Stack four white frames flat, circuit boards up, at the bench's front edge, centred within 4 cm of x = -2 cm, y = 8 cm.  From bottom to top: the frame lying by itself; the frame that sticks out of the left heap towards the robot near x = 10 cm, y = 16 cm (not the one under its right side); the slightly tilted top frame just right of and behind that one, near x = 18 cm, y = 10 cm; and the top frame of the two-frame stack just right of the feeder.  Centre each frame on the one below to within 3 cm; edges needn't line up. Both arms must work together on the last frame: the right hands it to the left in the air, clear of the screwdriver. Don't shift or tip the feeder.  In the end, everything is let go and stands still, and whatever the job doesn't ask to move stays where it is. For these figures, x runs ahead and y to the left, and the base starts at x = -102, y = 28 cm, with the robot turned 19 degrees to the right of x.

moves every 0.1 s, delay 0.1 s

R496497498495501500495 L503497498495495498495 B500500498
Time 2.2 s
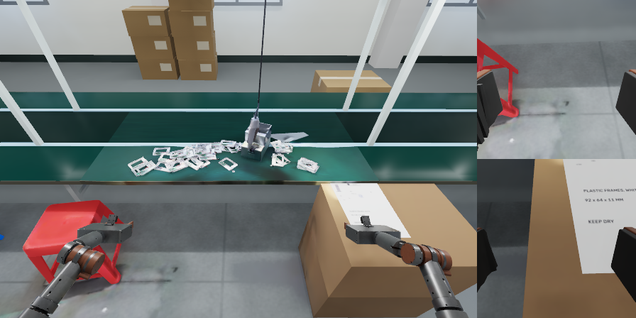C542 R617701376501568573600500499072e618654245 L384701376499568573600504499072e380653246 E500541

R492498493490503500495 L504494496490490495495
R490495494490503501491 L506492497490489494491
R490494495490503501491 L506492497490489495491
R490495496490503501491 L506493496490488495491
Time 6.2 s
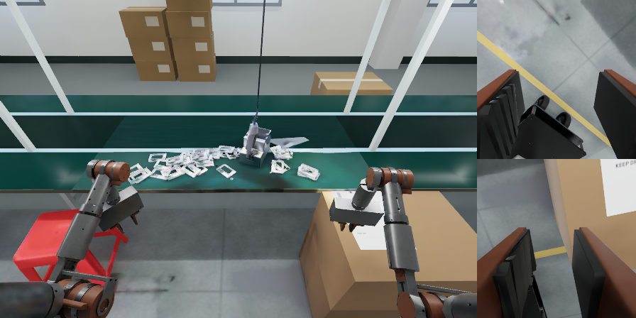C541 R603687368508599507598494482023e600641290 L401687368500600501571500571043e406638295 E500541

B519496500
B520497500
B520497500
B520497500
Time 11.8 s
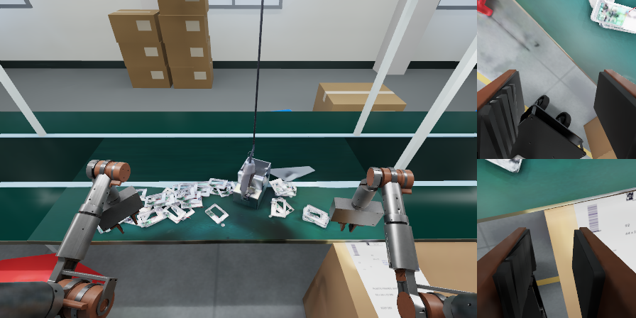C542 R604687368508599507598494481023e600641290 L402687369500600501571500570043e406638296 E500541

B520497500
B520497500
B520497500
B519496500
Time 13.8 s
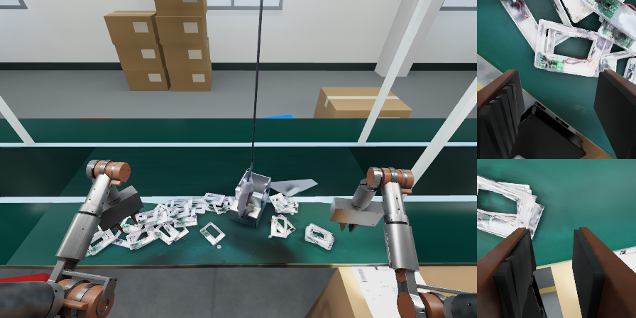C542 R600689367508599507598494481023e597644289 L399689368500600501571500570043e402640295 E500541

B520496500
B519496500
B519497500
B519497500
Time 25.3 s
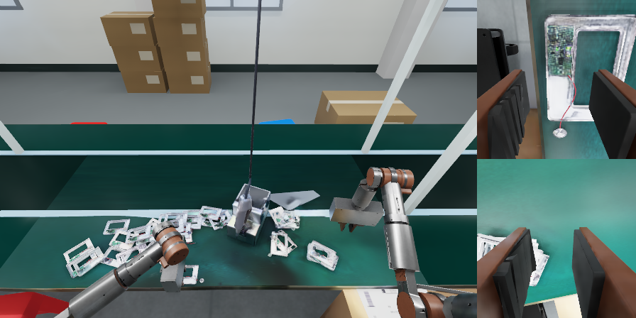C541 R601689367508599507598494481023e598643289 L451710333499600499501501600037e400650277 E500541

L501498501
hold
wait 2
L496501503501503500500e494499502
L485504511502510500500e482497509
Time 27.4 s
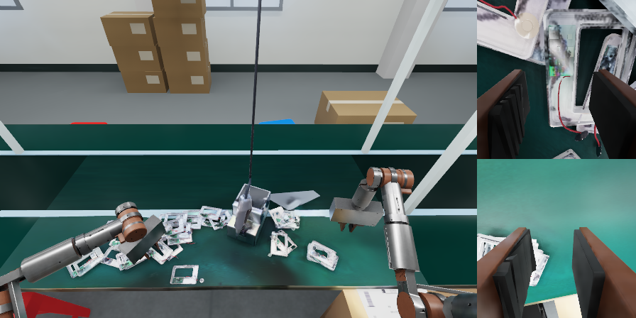C541 R601689367508599507598494481023e598643289 L420710356498600509558494582037e367638294 E500541

L502502499
L502502499500500499500
L501502500
L500502500
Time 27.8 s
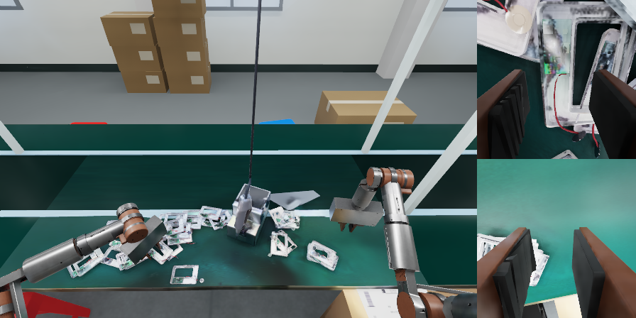C541 R601689367508599507598494481023e598643289 L421711356498600509558493581037e367639294 E500541

L501502500
L500502500
L500502500
L500502500
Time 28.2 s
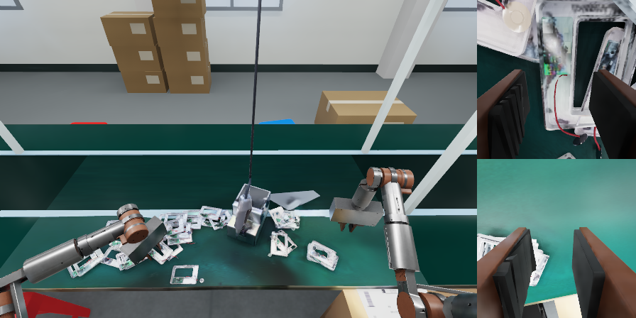C541 R601689367508599507598494481023e598643289 L421712356499600509558493581037e367639294 E500541

L500502500
L500502500
L500502500
L500502500
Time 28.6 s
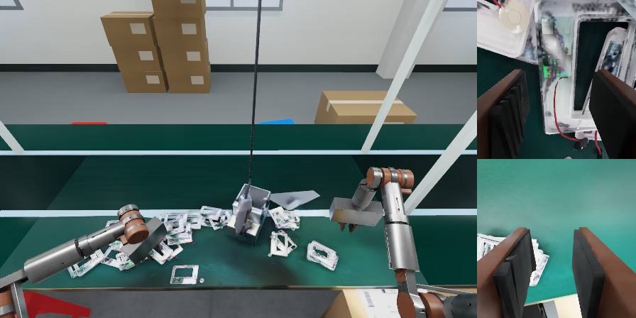C541 R601689367508599507598494481023e598643289 L421713356499600509558493582037e368639294 E500541

L499502500
hold
hold
hold
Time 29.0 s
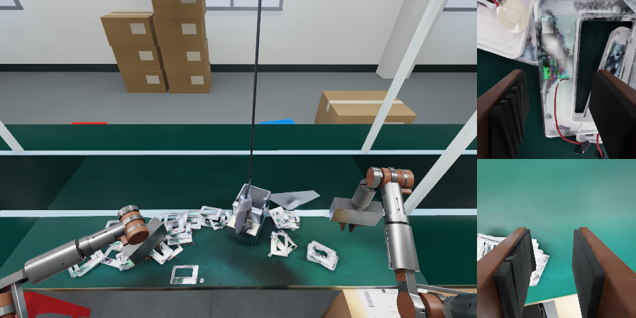C541 R601689367508599507598494481023e598643289 L421714356499600509558493581037e368639294 E500541

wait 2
L500502500
L499504500499500501500
L499504500
L500503500
L500501500500500500495
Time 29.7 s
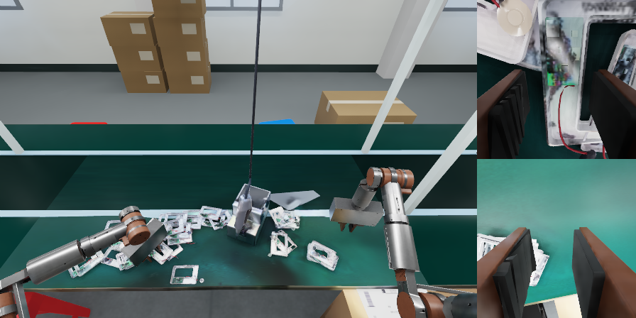C541 R601689367508599507598494481023e598643289 L420716356498600508558495582037e368639294 E500541

L500500500500500500495
L500499500500500500491
L500499500500500500491
L500500500500500500491
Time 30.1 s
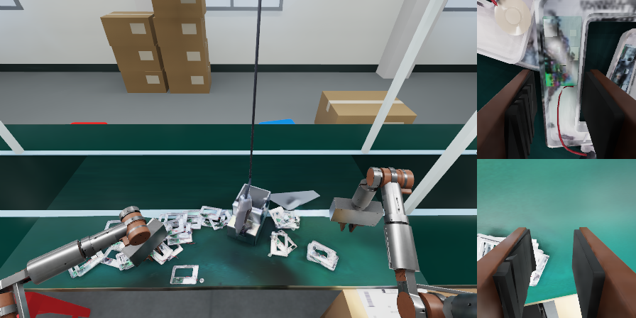C541 R601689367508599507598494481023e598643289 L420716356498600508558495582026e368639294 E500541

L499500500500500500491
L500499500500500500491
L500499500500500500495
L500500500500499500495
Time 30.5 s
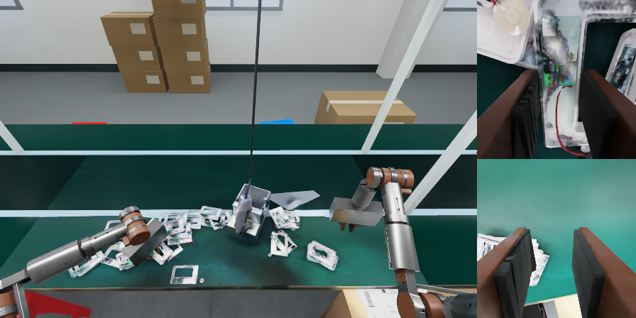C541 R601689367508599507598494481023e598643289 L420716356498600508558495582024e368639294 E500541

L500498499500500500495
L501496498500500499506
L503496495
L504497493
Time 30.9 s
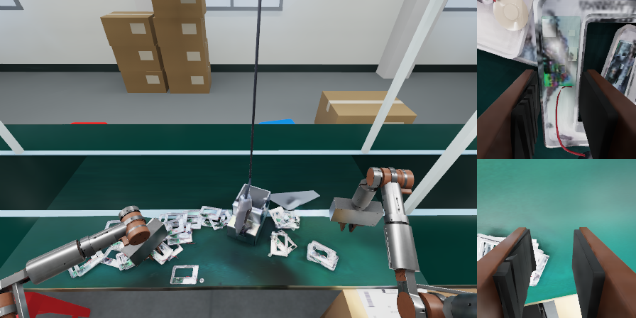C541 R601689367508599507598494481023e598643289 L421715355498600508558494582024e368639294 E500541

L504498493
L503498495
L502498496
L503498495
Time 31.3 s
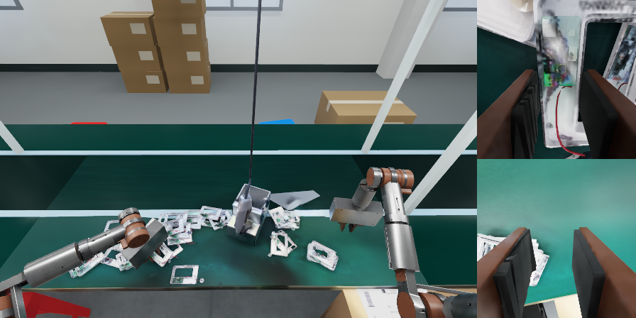C541 R601689367508599507598494481023e598643289 L422714353498600508557494582024e368640292 E500541

L503498495
L502498496
L502498496
L502499497
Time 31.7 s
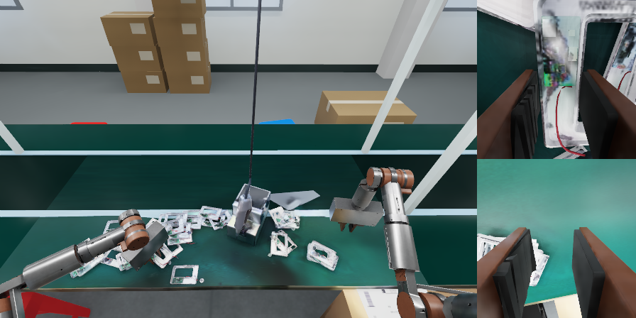C541 R601689367508599507598494481023e598643289 L423713351498600508557494582024e368640292 E500541

L501496497
L502492496
L502492495
L502492495
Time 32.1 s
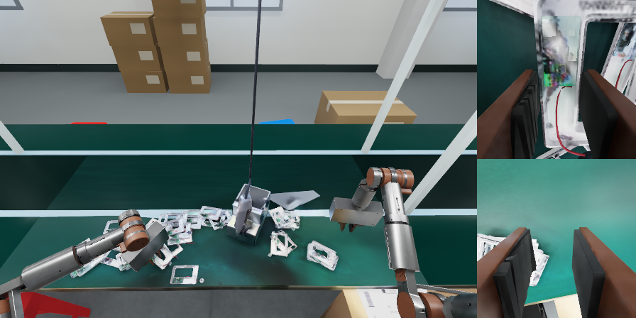C541 R601689367508599507598494481023e598643289 L424711349499600508557494582024e368641291 E500541

L501495498
hold
hold
hold
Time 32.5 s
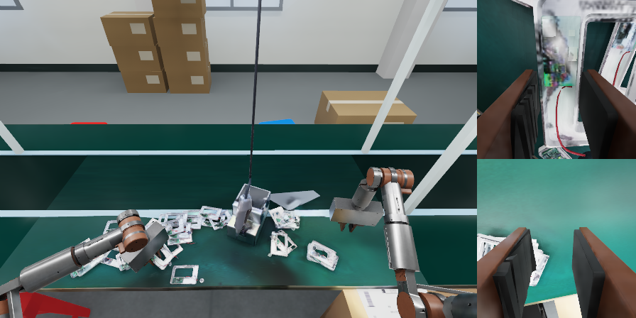C541 R601689367508599507598494481023e598643289 L424709348499600508557494582024e369641290 E500541

L504501498500498500500e505502499
L515503493500492500500e517508493
L528505487500485499500e531515486
L538504482501479498500e541518479
L544503477501476498500e548518475
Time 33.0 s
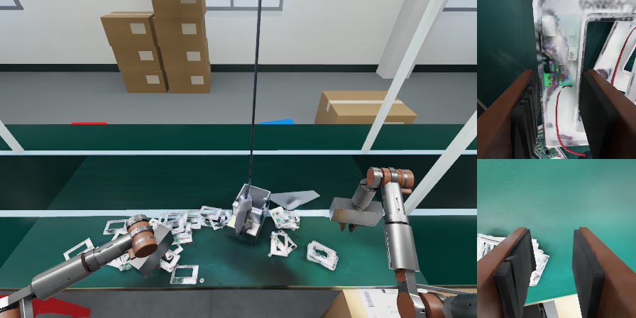C541 R601689367508599507598494481023e598643289 L432711344497600509543493590024e377645286 E500541

L543501476500476498500e549514474
L539498478500477498500e545510475
L531497482500481498500e536506479
L519498488499489498500e522503487
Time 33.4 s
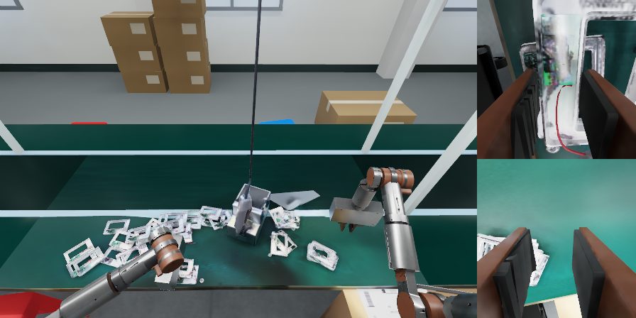C541 R601689367508599507598494481023e598643289 L449711335497600509508491599024e395651276 E500541

L508499495499496499500e508500495
hold
hold
hold
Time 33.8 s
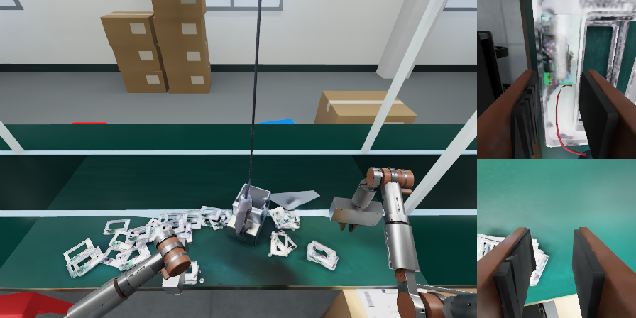C541 R601689367508599507598494481023e598643289 L452711333497600508501492600024e400651273 E500541

hold
L500503500
L500506500
L500507500
L500508500
L500506500
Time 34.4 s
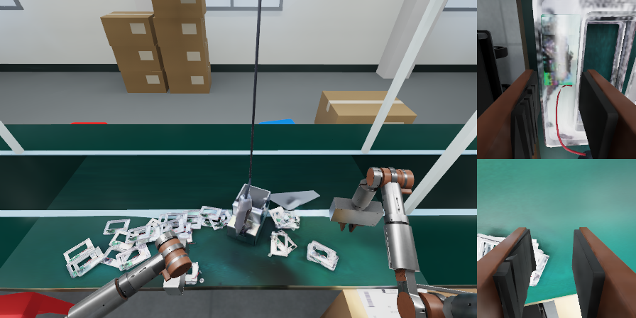C541 R601689367508599507598494481023e598643289 L452713333497600508501492600024e400651273 E500541

L500504499
L500502500500501500514
L500501500500501500512e496499502
hold
